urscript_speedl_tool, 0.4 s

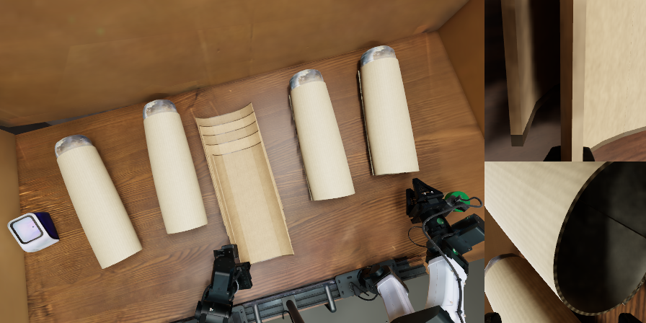R 509 906 67, -17 48 86, 8 88 -47, 51. L 9 997 -174, 43 85 30, 83 -50 24, 4. Camera 1034, 0 99 16, 100 0 0

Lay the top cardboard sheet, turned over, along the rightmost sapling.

speedl(in_tool([-0.005, -0.041, -0.023, -0.01, -0.01, 0.01]), a=5) # right
rq_move(113) # right
speedl(in_tool([0.007, 0.018, -0.031, 0.01, 0.01, 0.01]), a=5) # left
rq_move(255) # left
